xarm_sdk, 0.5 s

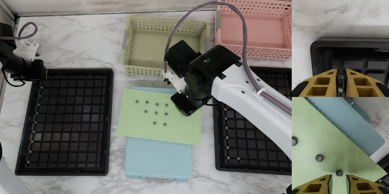R 310 -89 107, -2 -1 -100, 58 -81 -1, 18. L 454 408 40, 20 0 -98, -3 -100 0, 7. Camera 145 32 694, 32 0 -95, -3 -100 -1
right.set_servo_cartesian([309.6, -89.0, 106.8, -179.6, 1.1, 35.4])
right.set_gripper_position(162)
left.set_servo_cartesian([454.5, 407.7, 40.1, -179.9, -11.8, -1.5])
left.set_gripper_position(63)

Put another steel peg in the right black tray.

right.set_servo_cartesian([310.0, -89.3, 99.7, -180.0, 0.8, 35.0])
right.set_gripper_position(158)
left.set_servo_cartesian([452.2, 408.2, 32.8, -179.8, -11.6, -1.8])
left.set_gripper_position(21)
